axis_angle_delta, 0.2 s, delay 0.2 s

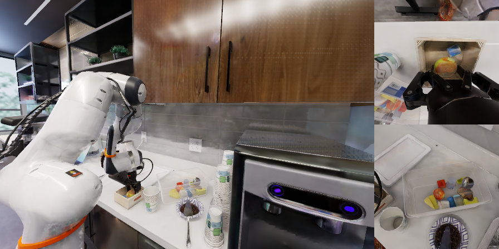R 410 287 30, 10 1 -99, -4 100 0, 69. Camera -71 -410 558, 84 53 -10, 53 -85 2

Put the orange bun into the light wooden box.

position: 0.0 -0.2 0.2; rotation: -0.02 -0.10 0.99 0.4; gripper: 8.4
